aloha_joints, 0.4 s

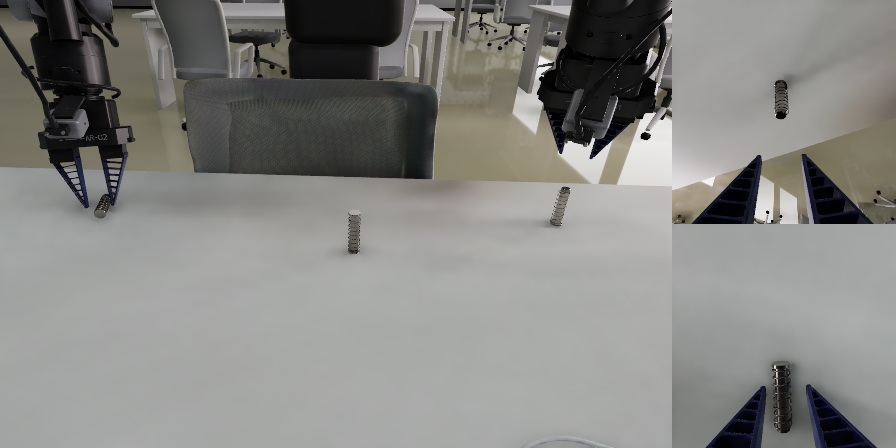R joints -5 -68 25 -107 -54 55 -75, 307 -370 19, 30 8 -95, 26 -97 0, 36. L joints -69 62 -72 -84 87 91 81, 328 317 117, -27 15 -95, -50 -87 0, 36. Camera 901 3 332, -86 -2 -51, -2 100 0
[-1.205, 1.089, -1.264, -1.459, 1.513, 1.592, 1.421, 0.35, -0.093, -1.186, 0.441, -1.869, -0.937, 0.963, -1.303, 0.34]

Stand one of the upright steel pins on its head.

[-1.205, 1.089, -1.264, -1.459, 1.513, 1.592, 1.421, 0.35, 0.246, -1.156, 0.322, -1.928, -0.727, 0.516, -1.293, 0.35]
